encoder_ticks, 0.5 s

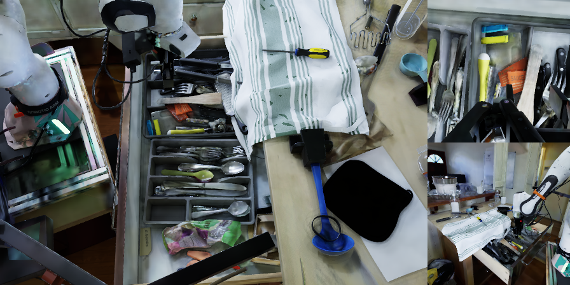R joints -5 -14 -7 -164 -6 146 7, 327 -71 -1, -9 0 -100, 26 96 -3, 46. Camera 208 -688 808, 18 42 -89, 92 -39 0
1989,1891,1963,187,1985,3705,2129,46

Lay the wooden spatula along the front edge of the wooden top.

2004,2019,1998,150,1994,3875,2248,46
